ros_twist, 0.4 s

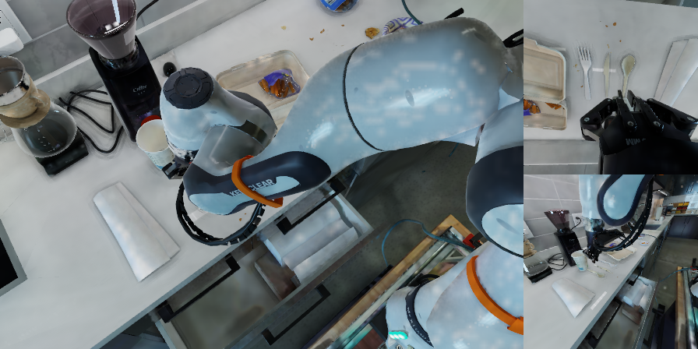R 545 196 89, 20 2 -98, -2 100 2, 16. Camera 149 327 836, 34 -29 -89, -63 -77 0

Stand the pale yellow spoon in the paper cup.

twist: {linear: {x: 0.006, y: 0.022, z: -0.005}, angular: {x: 0.01, y: -0.02, z: -0.04}}
gripper: {position: 0.016}
